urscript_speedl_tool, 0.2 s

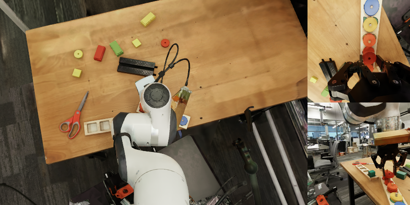R -1 1052 255, -1 99 14, -34 13 -93, 37. Camera 1118, 0 97 26, 100 0 0

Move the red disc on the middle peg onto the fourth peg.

speedl(in_tool([0.000, 0.002, 0.013, -0.16, 0.09, 0.00]), a=5)
rq_move(255)
